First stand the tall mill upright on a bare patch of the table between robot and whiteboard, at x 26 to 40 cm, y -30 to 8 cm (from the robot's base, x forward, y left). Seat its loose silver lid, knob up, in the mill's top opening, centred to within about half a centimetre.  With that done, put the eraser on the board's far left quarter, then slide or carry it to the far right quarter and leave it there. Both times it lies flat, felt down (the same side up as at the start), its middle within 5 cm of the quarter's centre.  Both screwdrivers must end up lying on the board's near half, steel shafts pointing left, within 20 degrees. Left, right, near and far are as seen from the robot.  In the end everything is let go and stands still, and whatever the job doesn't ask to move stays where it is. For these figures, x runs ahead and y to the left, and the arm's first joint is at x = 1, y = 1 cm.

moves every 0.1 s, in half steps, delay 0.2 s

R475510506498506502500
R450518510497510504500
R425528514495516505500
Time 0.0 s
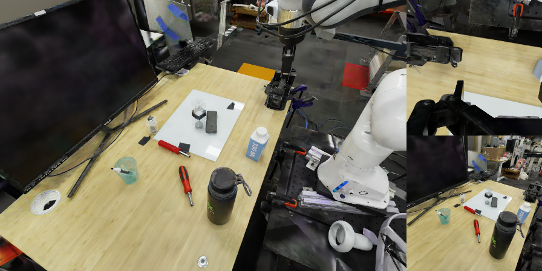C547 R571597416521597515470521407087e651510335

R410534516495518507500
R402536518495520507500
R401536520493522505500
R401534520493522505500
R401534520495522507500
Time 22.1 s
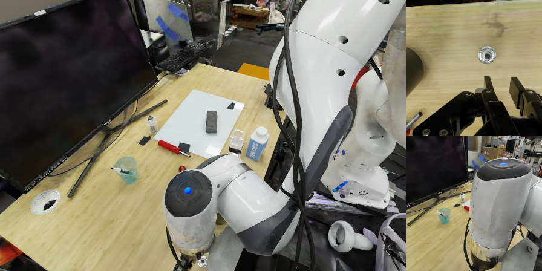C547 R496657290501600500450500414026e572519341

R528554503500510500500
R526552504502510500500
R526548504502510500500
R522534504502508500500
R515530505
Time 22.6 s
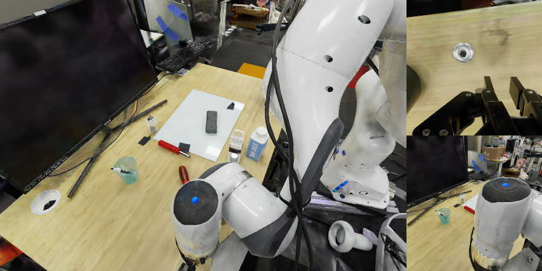C547 R498665289501600500444500417026e569521340

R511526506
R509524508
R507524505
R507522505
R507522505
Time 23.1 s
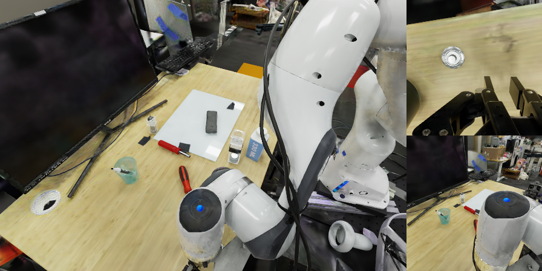C547 R500671289501600500442500419026e566524338

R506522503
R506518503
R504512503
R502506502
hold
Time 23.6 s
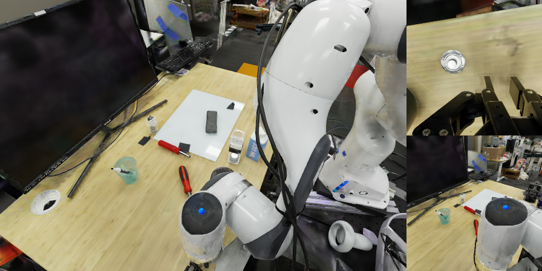C547 R501675289501600500442500419026e565525338

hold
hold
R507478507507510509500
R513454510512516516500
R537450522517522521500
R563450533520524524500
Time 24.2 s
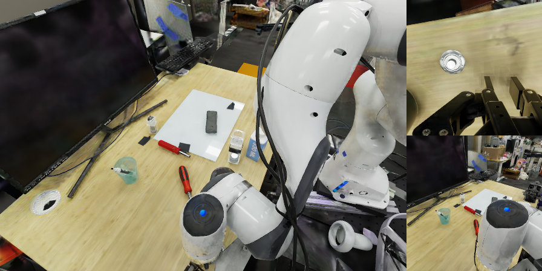C547 R500675290499600501440500420026e566525336

R580460544520524524500
R583470548519522519500
R572476544514520514500
R553490535509514510500
R538502529505508507500
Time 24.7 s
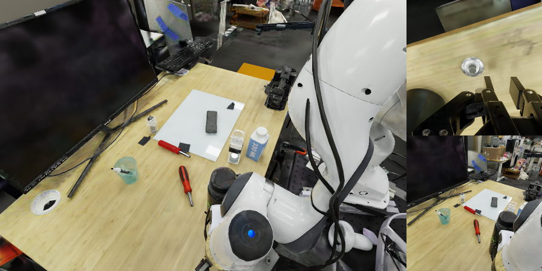C547 R508670294486598515429501429026e575519330

R529510523503506505500
R521514518
R516516513
R511518508
R509520508
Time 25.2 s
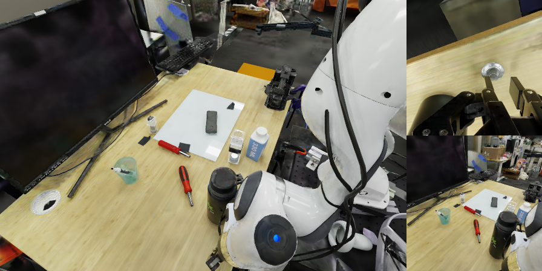C547 R513671297482596520426500433026e578518328

R509522506
R507518505
R506512503
R504506503
hold
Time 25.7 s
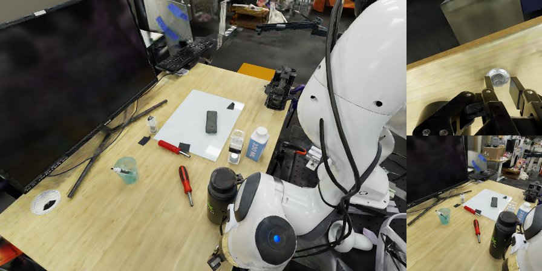C547 R514674298482596520425500434026e577519327

hold
hold
R502504502
R502508500
R502508500
R502506500
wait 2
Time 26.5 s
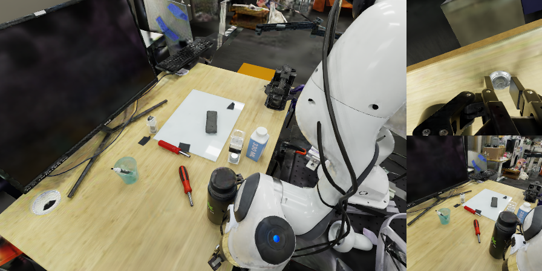C547 R514676298483597520426500433026e576520327

hold
hold
R498500500500500500474
R498500500500500500474
R498500500500500500477
R498500500500500500487
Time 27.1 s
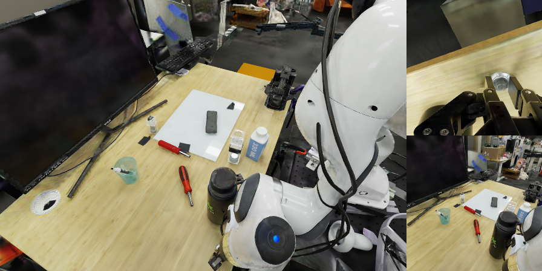C547 R514676298483597520425500433018e576520327

R498500500500500500491
R498500500500500500491
R500500500500500500491
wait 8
R500470500
R500440500500504500491
R500412500500506498491
R505392505500506498491
R513382510503506496491
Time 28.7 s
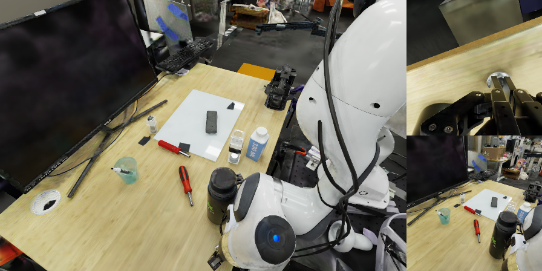C547 R513674297482597519425499434009e578519328

R519380517503506496491
R527382521503506494491
R529386521503506494491
R529388521503506492491
R529390519503504492491
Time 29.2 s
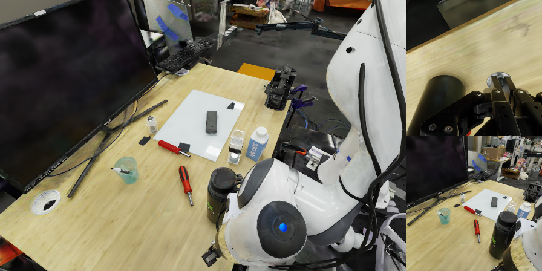C547 R510655296482596519421497439009e588511334

R530390517503504492491
R528390517503504494491
R527390519501504494491
R525392518501506494491
R524394526501506494491
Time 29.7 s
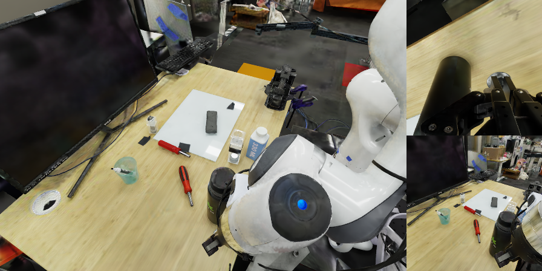C547 R511636297483596521418498442009e600505341

R525396533501504492491
R529404547501504492491
R531410558501504492491
R535426573499504492491
R539438582499504492491
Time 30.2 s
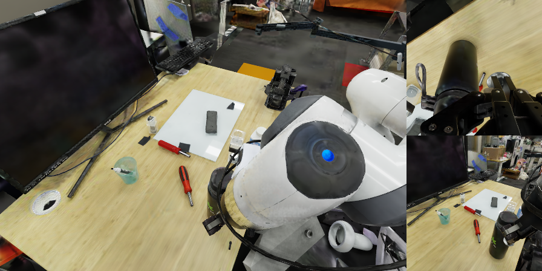C547 R512619301483596522415498447009e611502347

R545460593499504494491
R550476600499504494491
R554490602497504493491
R554498602497504493491
R552504602499504494491
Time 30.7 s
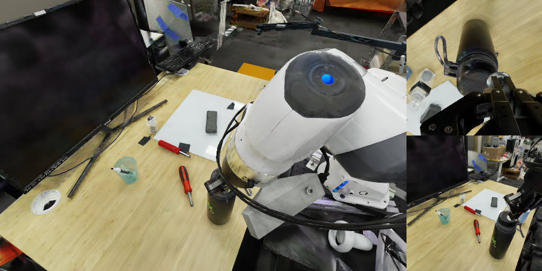C547 R514610316485596523413498451009e621502353

R550506600
R546508599499502496491
R544508599
R540508600498502500491
R539508598
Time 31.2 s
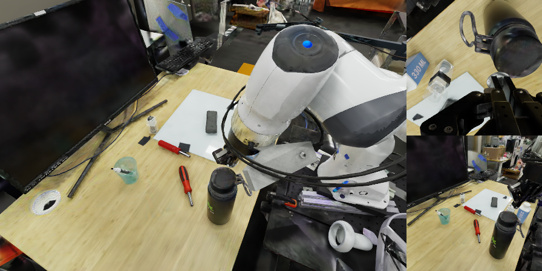C547 R519611334489596524410501457009e630502358

R537508595498500502491
R537508595498500502491
R535508593498502502491
R535508593
R533510593498500502491
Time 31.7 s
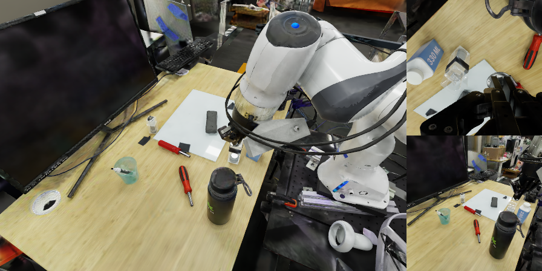C547 R524613353491597525408501461009e637504360

R533514593498500502491
R532524588498502502491
R531532584
R529548572500500502491
R524556561500500502491
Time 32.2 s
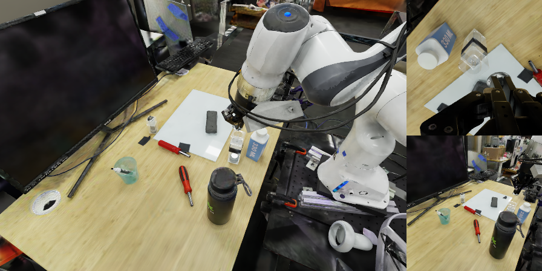C547 R527616370492597525406501466009e642505361

R520548540
R514550527498500500491
R511548518
R508540515
R508538513
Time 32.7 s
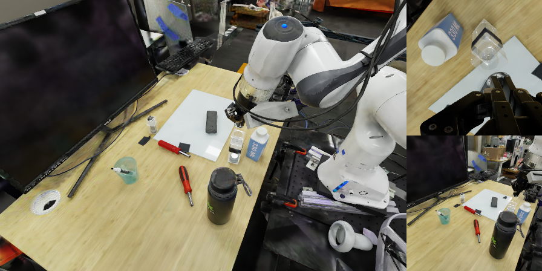C547 R530625380492597525405500468009e640504360

R506534511500502500491
R507530509
R507526507
R507524505
R507520505
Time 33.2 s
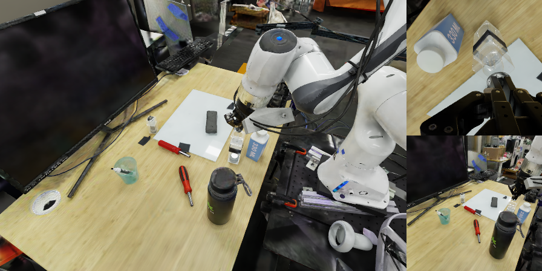C547 R531631381492597524405500468009e634503359

R507520505
R505520505
R506514503
R508510503
R508504503
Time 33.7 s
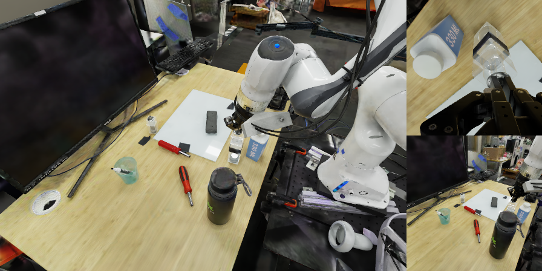C547 R531635381492597524405500468009e630502359

R507502505
R507500505
R506500503
R506500503
R504498501
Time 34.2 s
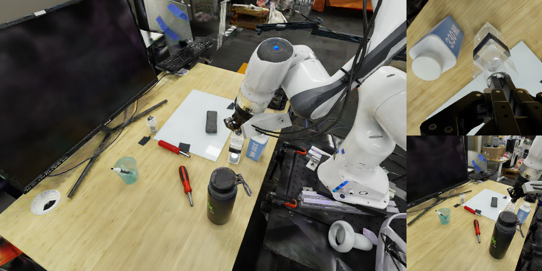C547 R531636382492597524405500469009e629502359

R504498499
R502496498
R502496498
R500496498
hold
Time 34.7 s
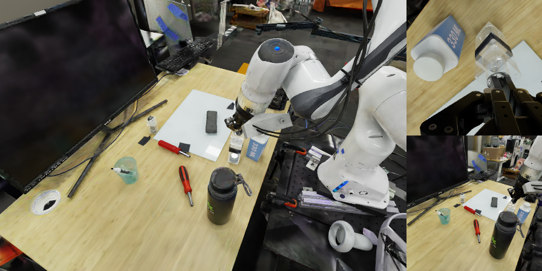C547 R531636382492597524405500469009e629502358

hold
hold
hold
hold
hold
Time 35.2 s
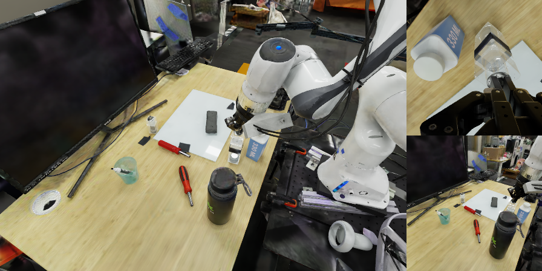C547 R531636382492597524405500469009e630502358

R500504500
R500508500
R500512500
R500516500
R498514500
R496512501
R496510501
R494510501
R494508501
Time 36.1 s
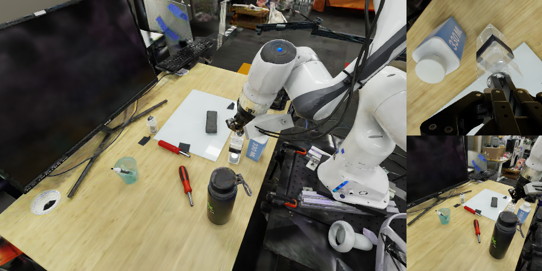C547 R532637381492597524405500468009e630502358

R494508501
R494508501
R496506501
R496502501
R495498503
R495498503
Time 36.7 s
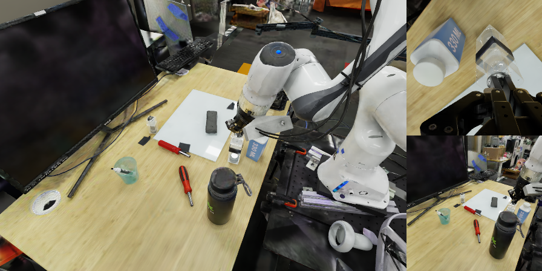C547 R532638381492597524405500469009e628502358

R496498501
R496498501
hold
hold
hold
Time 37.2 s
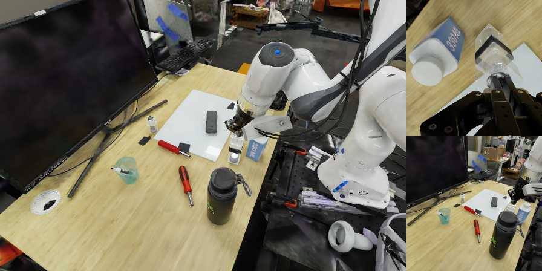C547 R532638382492597524405500469009e628502358

hold
hold
R502500500500500500517
R502500500500502500517
R502500500500502500517
R502500500500500500508
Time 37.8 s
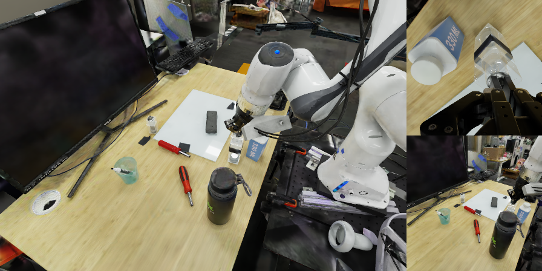C547 R531638382492597524405500469013e628502358

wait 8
R502498498
R499474506498504498500
R498448512494510497500
R488456535490514496506
R477472551488514496506
R473502564487514496511
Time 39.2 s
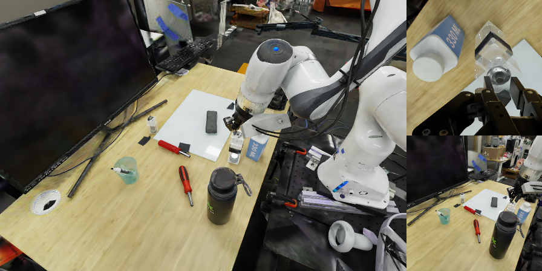C547 R531636383493597524404500472026e628502358

R472524572487514494506
R467540576487514492511
R459548578487512494506
R452552579488512496511
R450552581488512496506
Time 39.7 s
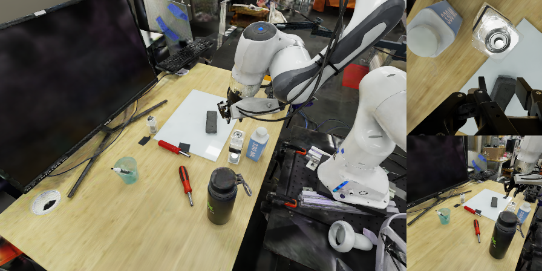C547 R528635395496598518402499482042e623502360

R450552581490512496512
R450550583490512498506
R450550583490512498512
R451550585490512498506
R451550587492512499511
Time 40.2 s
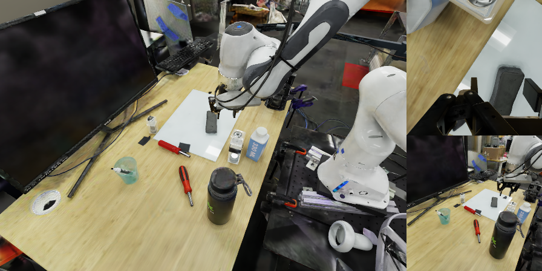C547 R522643408499599511400500491057e604504362

R451550587492512499506
R461540564494508499500
R463538555494508499506
R466536545494506499506
R467532541492506499500
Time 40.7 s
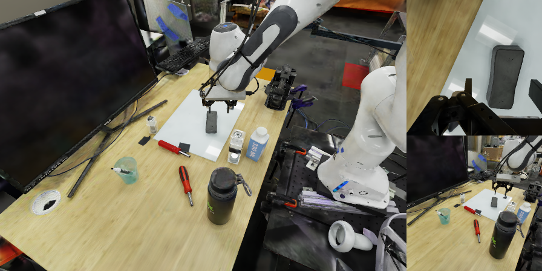C547 R516650422500600506400500500070e588509365

R475524530492504499500
R481528519492504499500
R484528510492502499500
R486530502492502499500
R488528502492502499500
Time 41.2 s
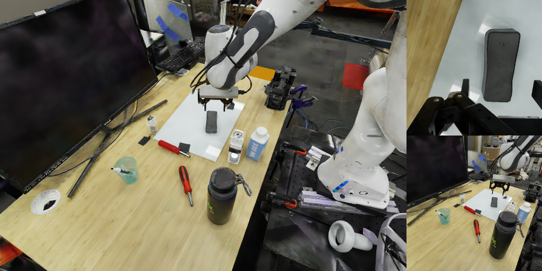C547 R512655429500600504400500504075e580514367

R488526502492502499500
R488526502492502499500
R488526502494502499500
R490522500494500499500
R490516498494500501500
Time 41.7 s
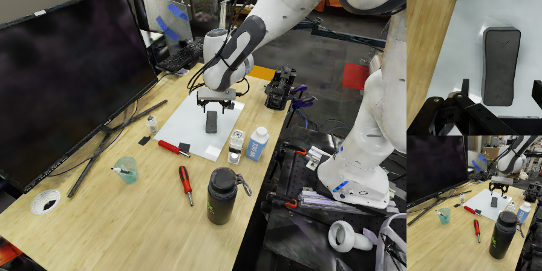C547 R512659431500600503400500507075e576516369

R490512496494498501500
R490508496
R492506497
R493506495
R495506495
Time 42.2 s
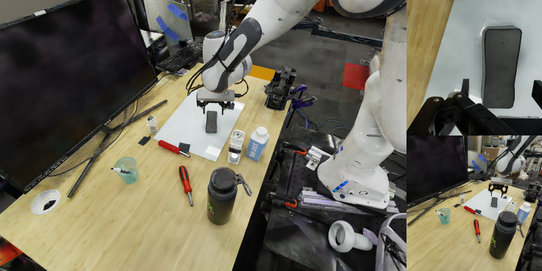C547 R511661431500600502400500507075e575518370

R497504495
hold
hold
hold
hold
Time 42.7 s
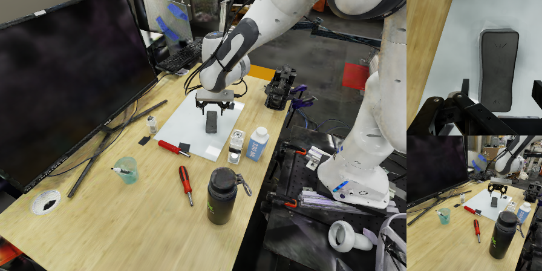C547 R510661430500600500400500506075e574518370

hold
R500524502500502500500
R498548502500504500500
R497564504
R497572508
R494562511
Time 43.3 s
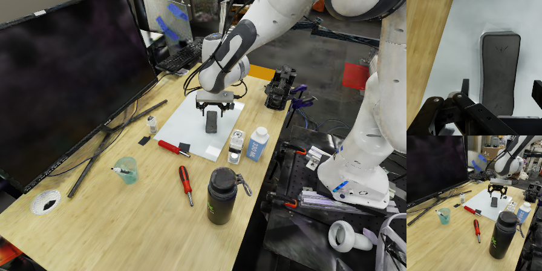C547 R511664429501600498400501507075e572520371

R492550513506500503500
R492530513506500503500
R492514513506500503500
R492504513508500503500
R492500511507500505500
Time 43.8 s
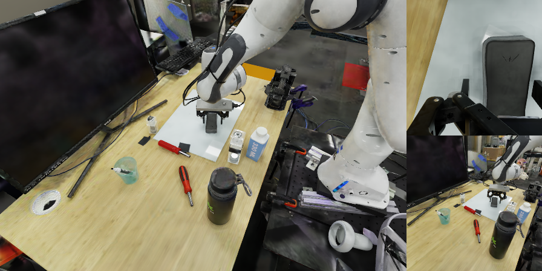C547 R511674429502600497400502508075e567525373

R494500509506500503460
R497502508506500503460
R499502506504500503460
R500502502504500503460
R502502500502500500460
